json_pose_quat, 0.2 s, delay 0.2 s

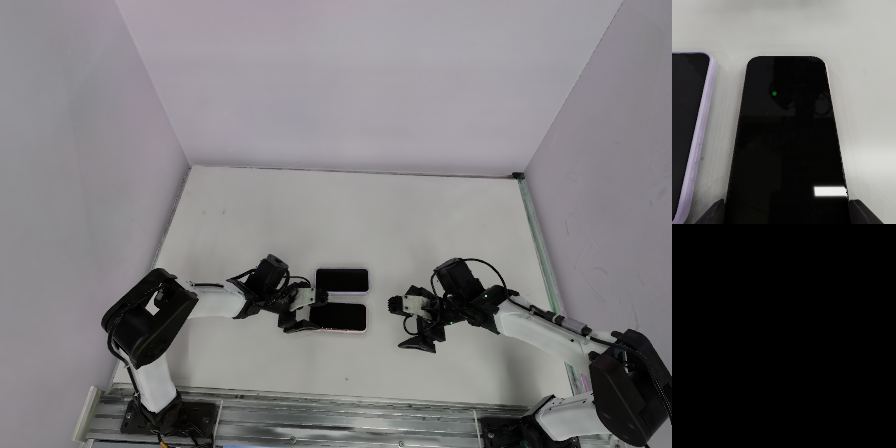R 210 -119 109, -3 71 -71, -100 -1 3, 94. L 258 92 33, 2 -76 -65, -100 -2 -1, 71. Camera -117 17 992, 56 3 -83, 5 -100 0
{"right": {"position": [0.210, -0.119, 0.109], "rotation": [0.259, -0.652, 0.655, 0.282], "gripper": 0.094}, "left": {"position": [0.258, 0.092, 0.033], "rotation": [0.290, 0.648, -0.636, 0.303], "gripper": 0.071}}

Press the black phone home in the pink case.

{"right": {"rotation": [0.259, -0.652, 0.655, 0.283], "gripper": 0.095}, "left": {"position": [0.253, 0.092, 0.027], "rotation": [0.300, 0.653, -0.628, 0.300], "gripper": 0.092}}
